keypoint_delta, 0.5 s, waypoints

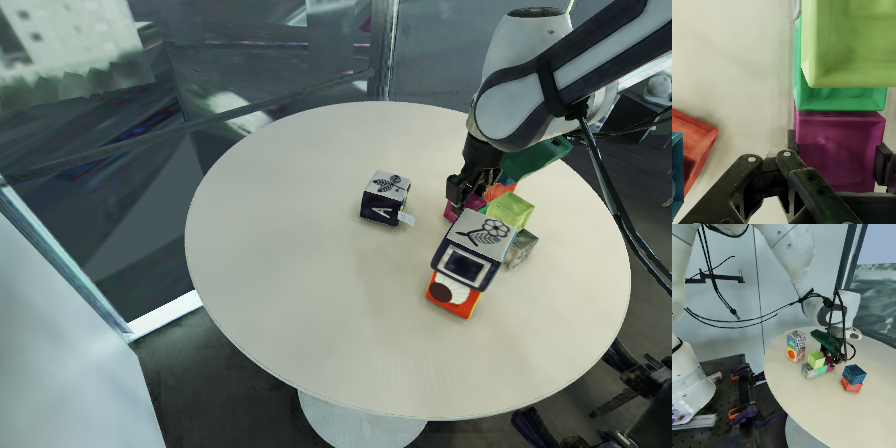R 262 479 524, 0 100 0, -82 0 -57, 50. Camera 523, 0 71 70, 100 0 0

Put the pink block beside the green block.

R499504501531500520469500477
